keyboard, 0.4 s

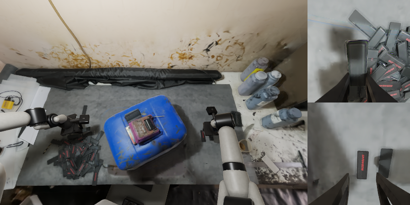R 293 748 184, -6 99 10, 100 5 6, 37. L -400 732 181, 22 97 -11, 18 -15 -97, 21. Base. Camera 822, 0 90 43, 100 0 0

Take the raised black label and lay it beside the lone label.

R> a21 r72 w7 i9 q5 j10 L> d33 r54 w17 k1 e2 l12 x10
